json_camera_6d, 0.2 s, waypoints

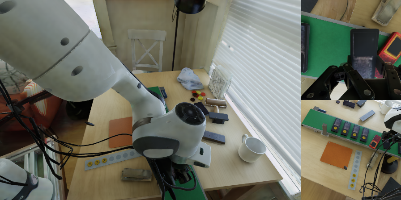R 90 276 564, 1 72 69, -44 -62 65, 50. Camera 679, -2 -74 -68
{"arm": {"position": [0.090, 0.276, 0.564], "rotation": [-0.896, 0.310, -0.317, -0.443, -0.616, 0.651], "gripper": 0.050}}

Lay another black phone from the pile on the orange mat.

{"arm": {"position": [0.053, 0.245, 0.599], "rotation": [-0.760, 0.453, -0.466, -0.650, -0.505, 0.568], "gripper": 0.030}}
